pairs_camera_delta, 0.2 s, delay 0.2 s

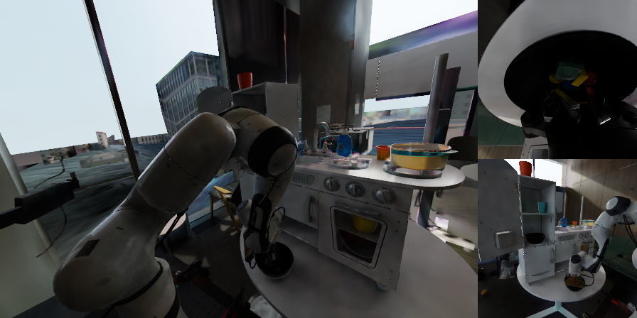R 195 474 748, 53 82 21, 0 -25 97, 48. Camera 681, -11 -96 -24

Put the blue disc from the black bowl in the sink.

position x=-1 y=+1 z=-2 rotation rx=-0.2 ry=+0.0 rz=+0.0 grip=+1
